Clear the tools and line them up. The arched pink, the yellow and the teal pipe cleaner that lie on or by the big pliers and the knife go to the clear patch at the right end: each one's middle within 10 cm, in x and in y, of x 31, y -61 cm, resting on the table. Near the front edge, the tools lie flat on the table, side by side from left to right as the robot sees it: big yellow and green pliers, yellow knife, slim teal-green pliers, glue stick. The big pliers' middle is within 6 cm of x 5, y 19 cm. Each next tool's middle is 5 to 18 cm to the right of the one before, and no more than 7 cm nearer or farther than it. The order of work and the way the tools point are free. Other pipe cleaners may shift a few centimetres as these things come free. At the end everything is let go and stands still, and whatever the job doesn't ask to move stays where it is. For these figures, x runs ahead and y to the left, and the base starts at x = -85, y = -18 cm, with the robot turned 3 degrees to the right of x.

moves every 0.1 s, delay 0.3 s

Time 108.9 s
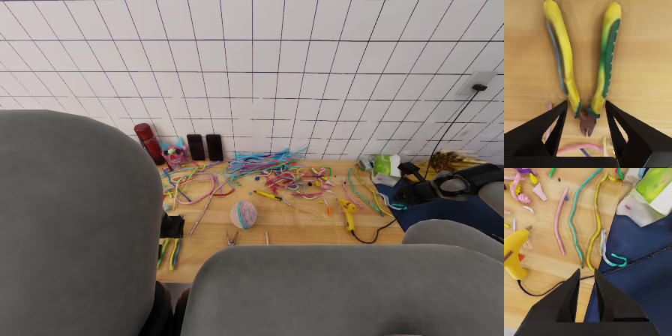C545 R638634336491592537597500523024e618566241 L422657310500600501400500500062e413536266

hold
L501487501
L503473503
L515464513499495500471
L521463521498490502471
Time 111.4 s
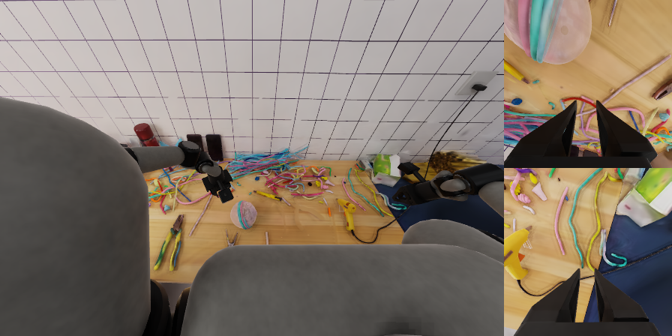C545 R638634336491592537597500523024e618566241 L466640346503600498413502451031e424541285

L538502509499486500500
L529503504499489501500
L531503502499490500500
L535503503499487501500
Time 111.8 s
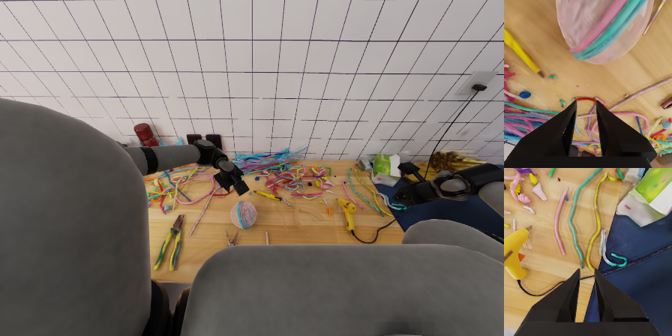C545 R638634336491592537597500523024e618566241 L477641352502600498423501437031e429545290

L533503500498489500500
L537504498498490499500
L535506499498487501500
L534505498498489500500
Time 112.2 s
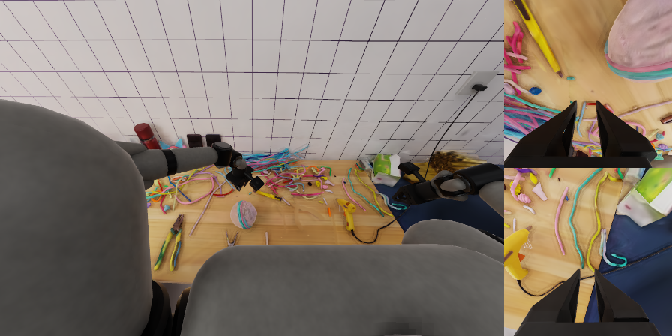C545 R638634336491592537597500523024e618566241 L488642356501600500435501424031e435550294

L532504497499491500500
L525505498499490501500
L523505498498491501500
L521504497498494500500
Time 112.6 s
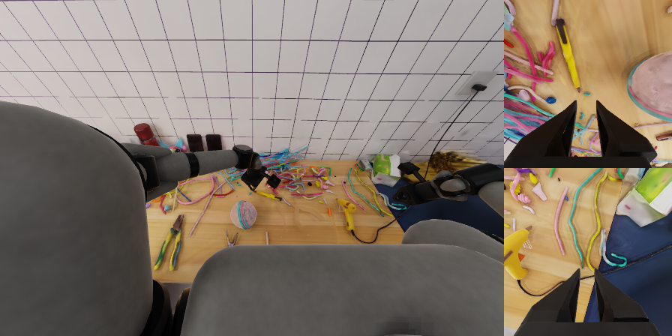C545 R638634336491592537597500523024e618566241 L501643357501600501448502414031e443555297

L514503497498496501500
L510502497499497501500
L508502498499497501500e507507500
L508502497499497500500
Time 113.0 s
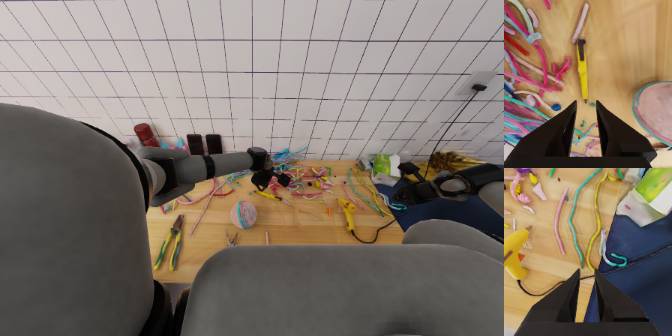C545 R638634336491592537597500523024e618566241 L510645358501600501459502409031e450559300

L508502496498497500500
L507502497498497501500
L508501498499497501500
L507501498
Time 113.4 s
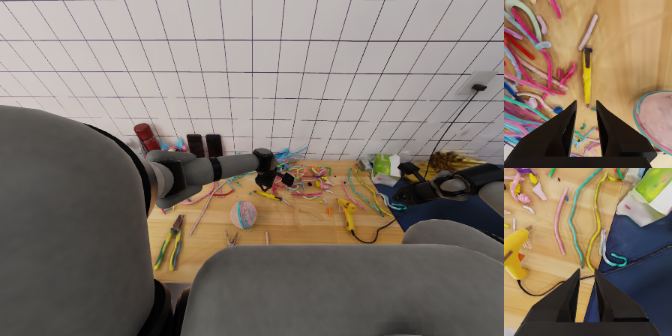C545 R638634336491592537597500523024e619566241 L513646358500600502463502407031e453561300

L504501497
L500501497
L499500497
L499500498
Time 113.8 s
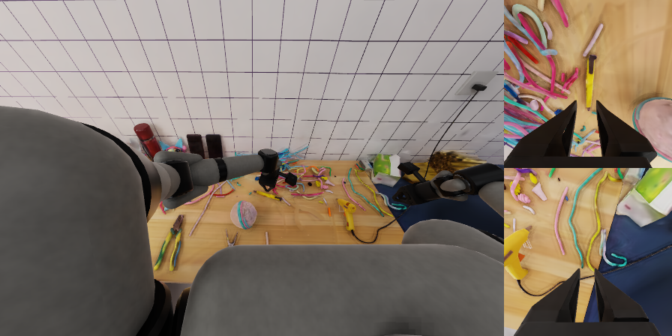C545 R638634336491592537597500523024e619566241 L516646358500600502466502406031e455562301

L499500498
L499500498
hold
hold
L499511498
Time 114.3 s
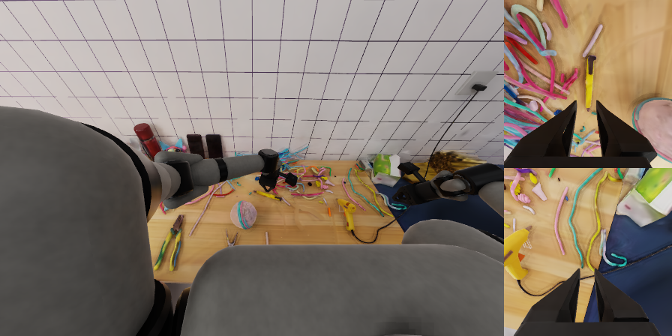C545 R638634336491592537597500523024e619566241 L516646358499600502466501406031e456562301

L499523497
L500527497
L504521499
L506512502
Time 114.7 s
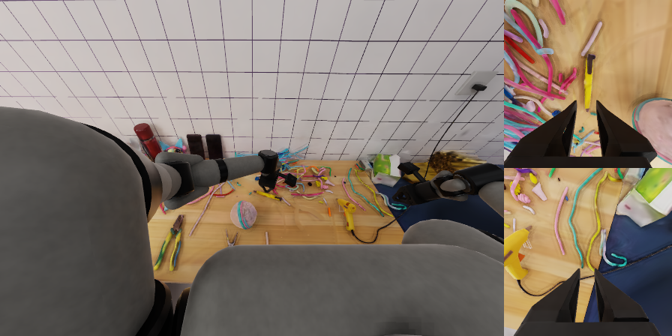C545 R638634336491592537597500523024e619566241 L515649357498600501467500406031e456563301

L506508503
L505504502501500498468
L504501502501500498468
L503498502501501499482
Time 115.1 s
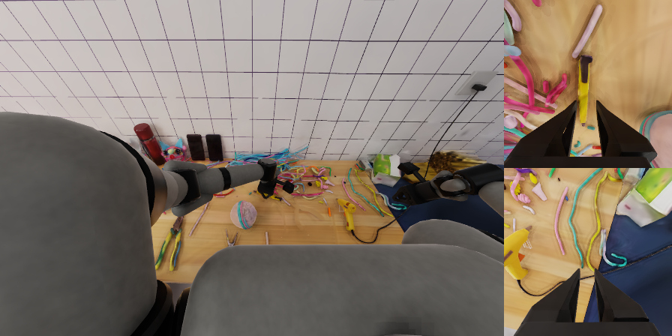C545 R638634336491592537597500523024e619566241 L514657356498600499467499406031e458568299

L502498502501501499486
L503498502501501499486
L502498502501501499486
L502489502
